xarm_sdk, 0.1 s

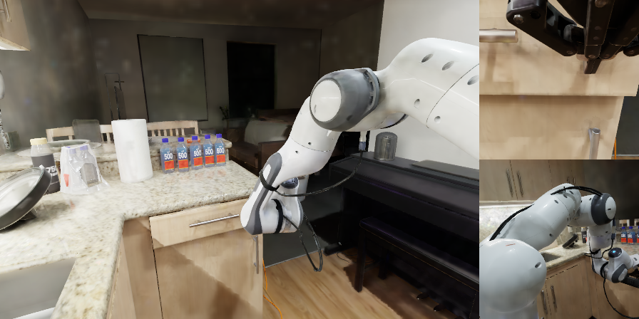R 772 -12 -112, 71 -6 -70, -8 -100 0, 0. Camera 9 418 356, 87 -42 -25, -44 -90 -3
arm.set_servo_cartesian([772.2, -11.6, -111.7, 179.6, -45.6, -4.5])
arm.set_gripper_position(0)

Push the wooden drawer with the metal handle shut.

arm.set_servo_cartesian([793.0, -12.8, -126.0, 179.7, -47.4, -4.5])
arm.set_gripper_position(3)
